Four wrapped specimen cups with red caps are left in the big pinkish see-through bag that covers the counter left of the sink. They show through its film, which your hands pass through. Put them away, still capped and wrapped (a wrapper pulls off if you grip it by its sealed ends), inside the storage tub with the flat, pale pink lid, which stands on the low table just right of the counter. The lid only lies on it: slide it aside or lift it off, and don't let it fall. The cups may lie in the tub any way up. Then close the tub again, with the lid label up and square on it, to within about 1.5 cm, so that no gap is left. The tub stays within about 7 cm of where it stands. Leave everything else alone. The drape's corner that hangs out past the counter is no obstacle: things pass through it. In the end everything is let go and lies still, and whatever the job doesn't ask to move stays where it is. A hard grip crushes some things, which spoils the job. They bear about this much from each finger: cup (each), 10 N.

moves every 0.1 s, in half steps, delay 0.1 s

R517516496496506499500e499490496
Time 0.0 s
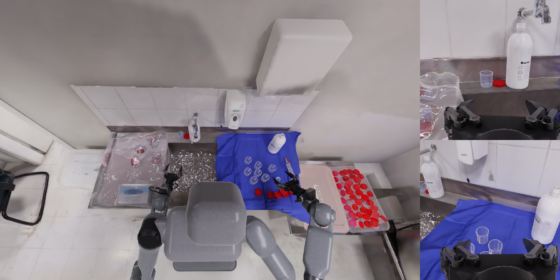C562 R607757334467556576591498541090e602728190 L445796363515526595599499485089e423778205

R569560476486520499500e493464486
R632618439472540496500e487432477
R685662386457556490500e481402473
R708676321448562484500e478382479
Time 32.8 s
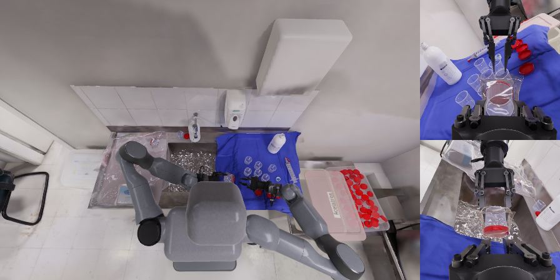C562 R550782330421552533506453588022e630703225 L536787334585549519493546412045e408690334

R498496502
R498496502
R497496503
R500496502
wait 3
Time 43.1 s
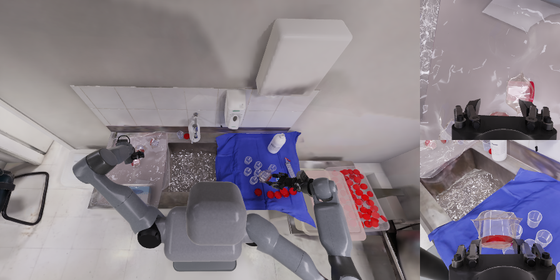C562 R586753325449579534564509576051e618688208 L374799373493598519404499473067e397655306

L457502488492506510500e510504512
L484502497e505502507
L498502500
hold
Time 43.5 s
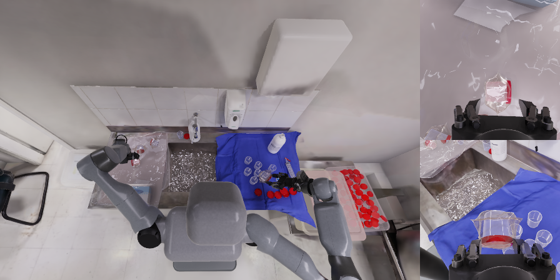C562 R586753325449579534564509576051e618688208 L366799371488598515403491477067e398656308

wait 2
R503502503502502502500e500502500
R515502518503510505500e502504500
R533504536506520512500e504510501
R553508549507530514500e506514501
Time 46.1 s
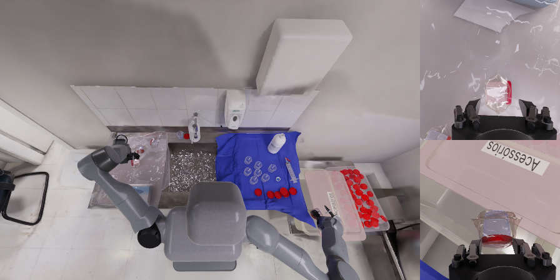C562 R691836284524593529554512417051e624707211 L366799371488598515403491477067e399656309

hold
hold
hold
hold
hold
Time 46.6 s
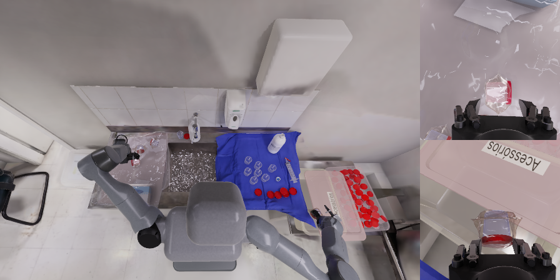C562 R691836285524593529554513416051e624708211 L366799371488598515403491477067e399656309

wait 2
R498512500504500501500 L500502500
R494524499508502502500 L498504502
R493530494510504502500 L498506502
R493530496510504502500 L498506502
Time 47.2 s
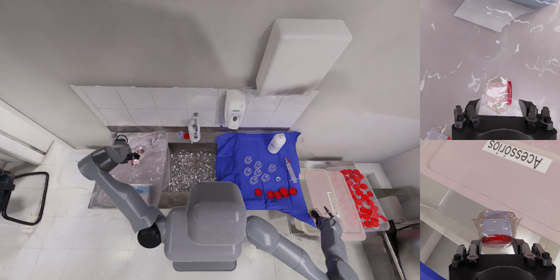C562 R691839285523592533553516417051e624709211 L366800371488598515403491477067e399656309

R493530492508504502500e505506507 L498508502
R493530496510504502500e505506507 L498508502
R491532494507504504500 L498508502
R493528494507504504500 L498506502
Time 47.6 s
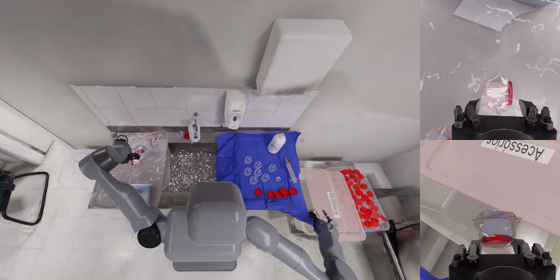C562 R689845284523589538550523416051e624711212 L366801371488598515403491478067e398657310

R499526504507508504500 L496508501
R503528505505512505500 L496510501
R504528509505512507500 L496510501
R504528509505512507500 L496510501
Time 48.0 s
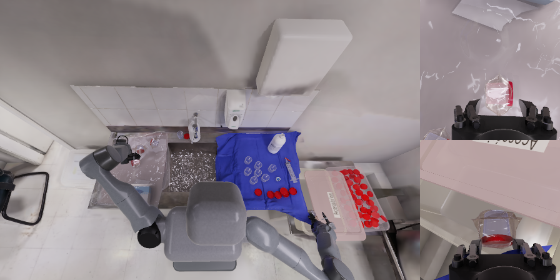C562 R689851284522589540543528414051e625716212 L366803372488598515403491478067e398658311

R504528509505512507500 L496510501
R503520507503508505500 L496508501
R507518506502506502500 L496506501
R509524506501506504500 L498506502
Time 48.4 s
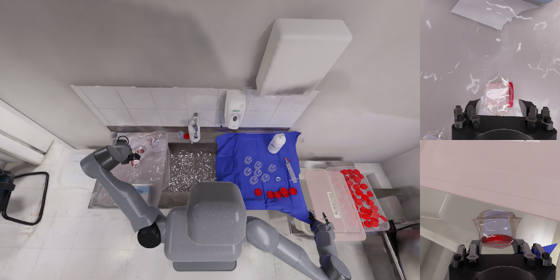C562 R690855286522589541536532412051e625721215 L366804372488598515403491478067e398659312

R508528508501508504500 L498508502
R510526510503508505500 L496508501
R510526510503506505500 L496508501
R512526509501508504500 L496508501
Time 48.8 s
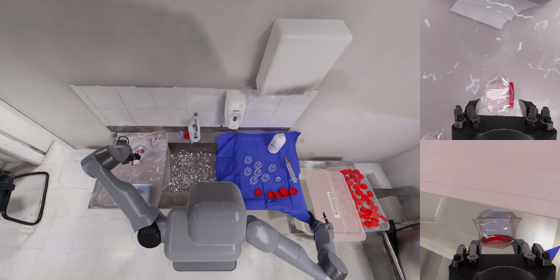C562 R692861286521589541530534411051e626725218 L366806372488598515403491478067e397660312

R510526512503508505500 L496510501
R508520510503504505500 L496508499
R511518507498502500500 L498506500
R517520508493500494500 L496506501
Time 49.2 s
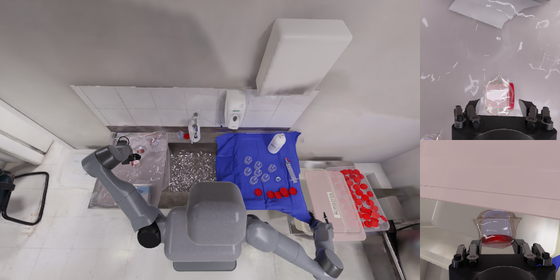C562 R694866287520589540525535410051e627731221 L365807373488598515403491478067e397662313

R516522512491498494500 L496510501
R518522510493498494500 L496510501
R518522510493498494500 L498508502
R517524508491498494500 L496508501
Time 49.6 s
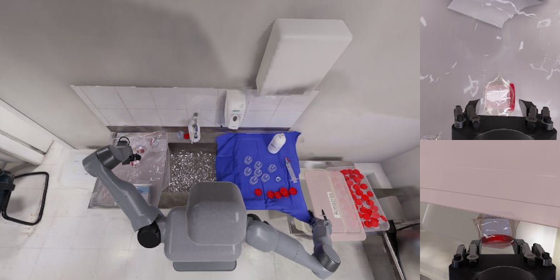C562 R697870288523591535526529408051e628734225 L365809373488598515403491478067e397663314

R516522510493498494500 L496508501
R514522511495498495500 L496508501
R513524507 L496506501
R510526508498500498500 L496506499
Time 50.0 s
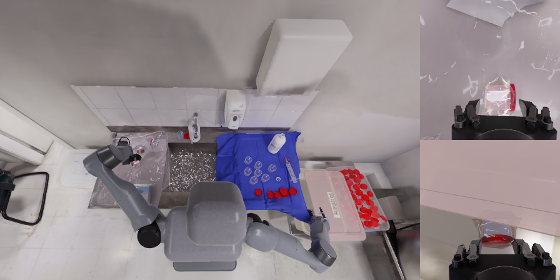C562 R700875289526592531529523407051e628739230 L365810373488598515403491478067e397664315

R509530504496500499500 L496506499
R509530506496498499500 L498506502
R510528508 L496506501
R508528508498500498500 L496506501
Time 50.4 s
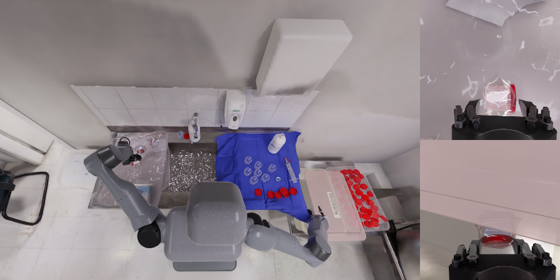C562 R703880290527592529530520407051e627745234 L365811373488598515403491478067e396665315

R507528506497500497500 L496506499
R505526507 L498506500
R503524507e480542514 L496506501
R503522505e479542512 L496504501
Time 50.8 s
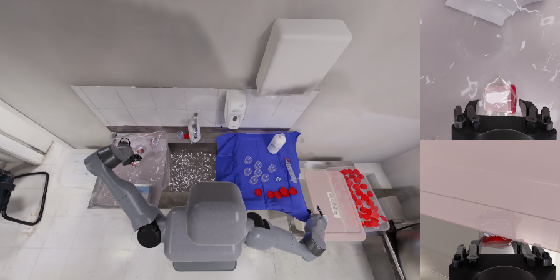C562 R705885291528592526531517407051e625751238 L365812373488598515403491478067e396666316

R502522509 L496504499
R501520506 L498504500
R501518506 L498504500
R500516502
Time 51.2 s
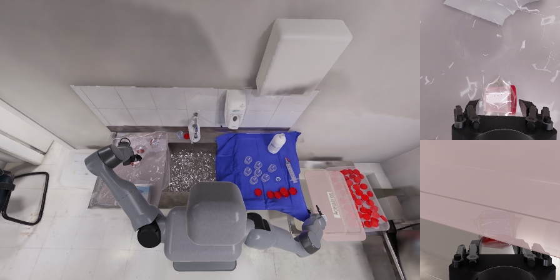C562 R706889292528592527531518407051e622757241 L365813373488598515403491478067e396666316

R499514504 L496502501
R500514502e485524513 L496502501
R500512502e484526515 L496502499
R498512508 L498502500
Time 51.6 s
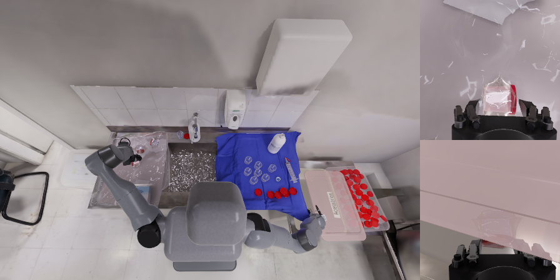C562 R706891291528592526531517407051e620761244 L365813374488598515403491477067e396667316

R499512506
R499512504 L498502500
R500512502 L500504500
R497512503
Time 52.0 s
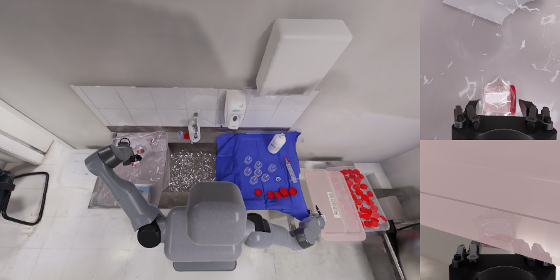C562 R707893292528592527531518406051e619763248 L364814374488598515403491477067e396667316

R497512503
R498512502 L500502502
R500512502
R500512502e488516534
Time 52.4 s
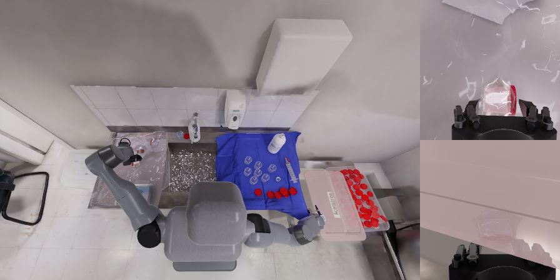C562 R707895292528592527531518407051e618765252 L364814374488598515403491477067e396667316

R497508503e491514523
R496504507
R497502503
R496502501
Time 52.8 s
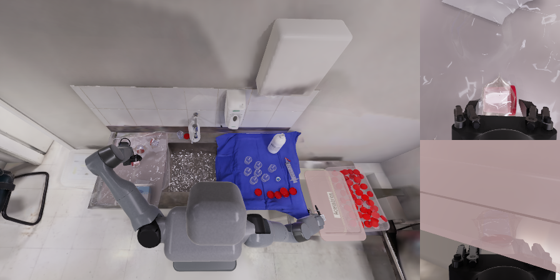C562 R708896292528592527530518406051e617767255 L364814374488598515403491477067e396667316

R496502501
R496502501
hold
Re498502508
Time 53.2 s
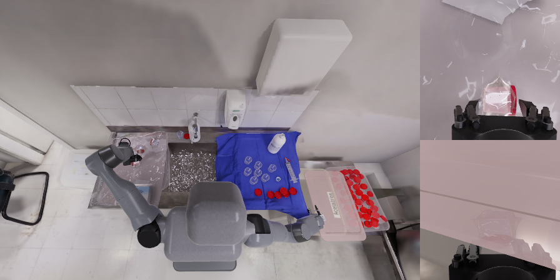C562 R707896293528592527531518407051e617767254 L364814374488598515403491477067e396667316

Re500502508
R500502500500500502516e500500508 L500500500500500500495
R500500498498500502516e500500510 L500500500500500500495
R503498503500500500511 L500500500500500500495
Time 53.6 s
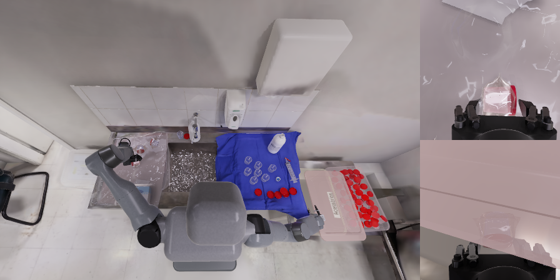C562 R707896292527592527530518406060e617767255 L364814374488598515403491477065e396667316

R501498504 L500500500500500500495
L500500500500500500495
L498500500500500500495
L500500500500500500495
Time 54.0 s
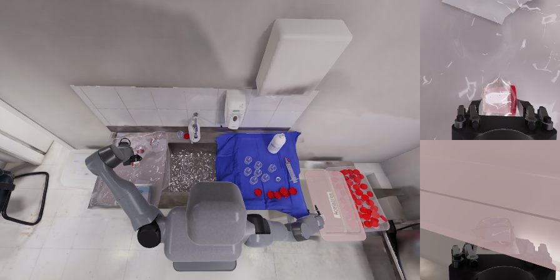C562 R707896293527592527531518407066e617767256 L364814374488598515403491477059e396667316

L500500500500500500495
L500500500500500500495
hold
hold
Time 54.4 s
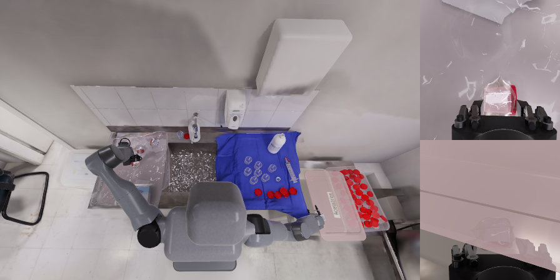C562 R707896293527592527531518407066e617767255 L364814374488598515403491477054e396667316

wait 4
R497486497 L500494500
R493474494 L500486500
R490458490 L500476500
R489452487 L502470500
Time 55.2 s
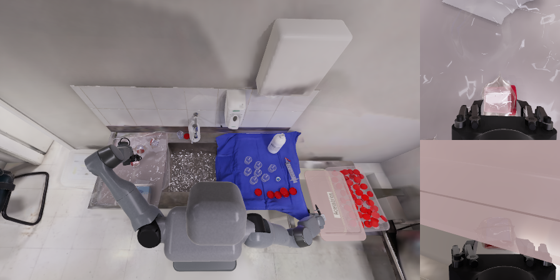C562 R706893293527592527530519406066e618764247 L364813374488598515403491477053e396666316

R481434485 L505460497
R473422482502500498500 L507454495
R465416482511502505500e514416403 L514450493501498494500
R456420476519504515500e513410415 L519448488502494490500
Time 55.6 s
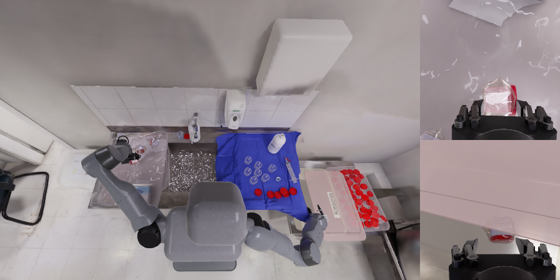C562 R702879292527591530528522407066e619755228 L365805373488598515403492477053e397660312

R454418465516498512500 L527446481503492488500
R452414467513496505500 L536446475501490486500
R456416466503484495500 L539448474501490486500
R469416466495474485500e502392447 L538448476501492486500
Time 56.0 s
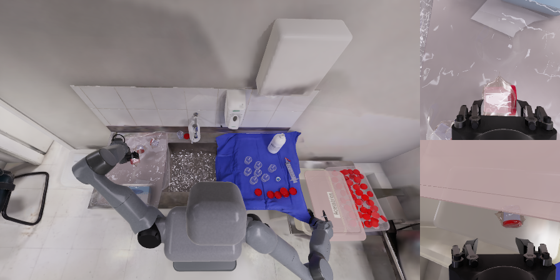C562 R693862288521589541529534411066e619739212 L371795369496599516404501471053e397653304

R479422475491472484500e509390469 L536454477501492488500e521462468
R481432473487470485500 L531458480500492490500e526466475
R492418480489476487500 L534454475500492490500
R496402483492484490500 L539448472501492486500
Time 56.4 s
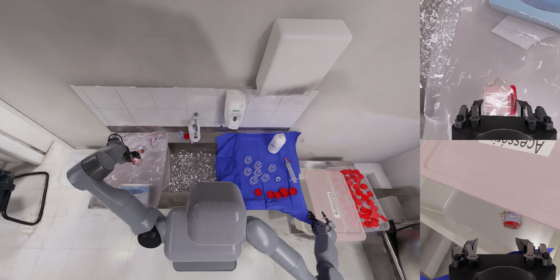C562 R688846285523589540549525417066e619721205 L378786365504599516407510465053e400646297

R499402477487480487500e492400488 L541448472499492485500
R497412469483474484500e495392497 L536450475499490487500e533466471
R493418466479470485500 L536452477501492488500e539466474
R493416466479472485500 L532454474501492488500
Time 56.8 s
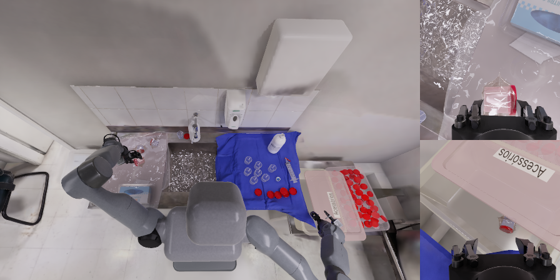C562 R687828281524590536565513425066e617703202 L387775360513598517411519459053e404639289

R495412468481472485500 L535454473499492487500
R495414468483470486500e479390514 L536452475499492487500
R499420469484476488500e480390524 L531456478500494492500
R496432464484482490500 L527460479499496496500e538476476
